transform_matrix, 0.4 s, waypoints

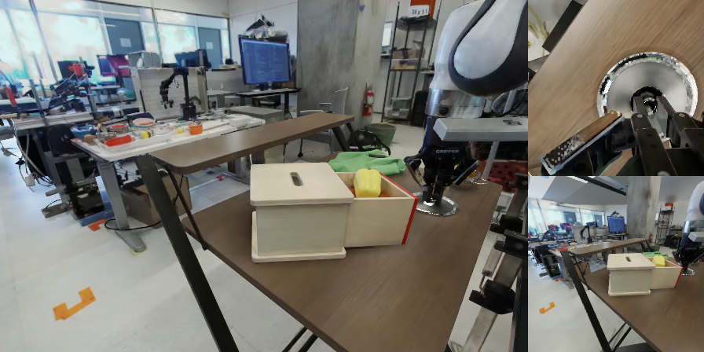R 482 -30 22, -1 0 -100, 75 66 -1, 17. Camera 365 560 283, 68 -62 -39, -68 -73 -3
matrix: -0.663 0.749 -0.007 0.482 0.749 0.663 -0.004 -0.030 0.002 -0.008 -1.000 0.022; gripper: 0.017

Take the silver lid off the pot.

matrix: -0.662 0.749 -0.006 0.481 0.749 0.662 -0.004 -0.029 0.001 -0.007 -1.000 0.022; gripper: 0.003
